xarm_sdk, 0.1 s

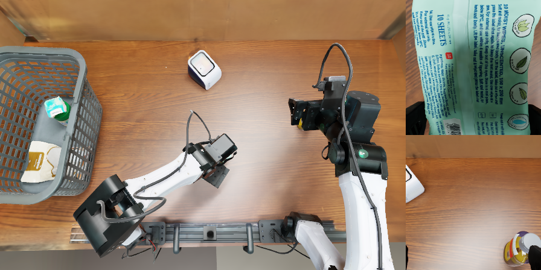R 335 -262 275, 79 9 -60, 6 -100 -7, 95. L 198 7 57, 13 -11 -99, -57 -82 2, 75. Camera 29 34 896, 33 -1 -95, -2 -100 0
right.set_servo_cartesian([335.0, -262.3, 275.0, -173.7, -52.8, -1.5])
right.set_gripper_position(827)
left.set_servo_cartesian([198.1, 6.7, 56.6, 179.1, -9.5, -34.6])
left.set_gripper_position(654)

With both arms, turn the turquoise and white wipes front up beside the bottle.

right.set_servo_cartesian([337.8, -245.1, 272.5, -159.6, -53.5, -12.7])
right.set_gripper_position(836)
left.set_servo_cartesian([199.8, 6.9, 85.3, 177.4, -9.6, -32.5])
left.set_gripper_position(629)
